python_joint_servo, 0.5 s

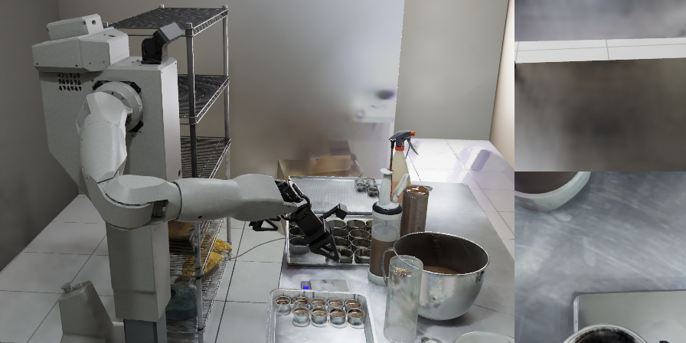R joints -62 -64 76 102 -106 -34 -39, 669 -305 108, 62 6 -78, 10 -100 0, 40. L joints -31 3 2 -115 3 17 1, 447 237 -69, 93 -2 -38, -1 -100 1, 89. Torso joints -236. Camera 685 -1768 873, -14 93 -34, 99 15 0
right.servo_j([-1.077, -1.121, 1.325, 1.786, -1.843, -0.590, -0.684])
right.gripper.move(0.040)
left.servo_j([-0.533, 0.047, 0.028, -2.013, 0.058, 0.296, 0.022])
left.gripper.move(0.089)
torso.move(-0.236)

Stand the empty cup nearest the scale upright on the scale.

right.servo_j([-1.047, -1.155, 1.342, 1.741, -1.794, -0.569, -0.600])
right.gripper.move(0.000)
